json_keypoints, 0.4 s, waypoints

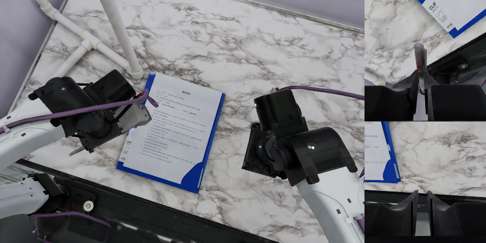R 221 -151 144, 13 7 -99, 3 -100 -7, 18. L 169 224 114, -1 2 -100, -71 -71 -1, 10. Camera 129 -11 748, 23 7 -97, 29 -96 0
{"right": {"points": [205.4, -159.5, 263.0, 220.6, -131.7, 145.7, 221.8, -170.0, 143.1]}, "left": {"points": [170.4, 222.1, 233.8, 158.5, 214.0, 113.8, 179.4, 234.9, 113.9]}}

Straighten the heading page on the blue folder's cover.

{"right": {"points": [200.0, -237.8, 272.0, 215.6, -215.3, 153.6, 219.4, -253.1, 153.0]}, "left": {"points": [188.8, 170.4, 231.2, 178.3, 170.1, 111.2, 195.2, 180.8, 111.4]}}
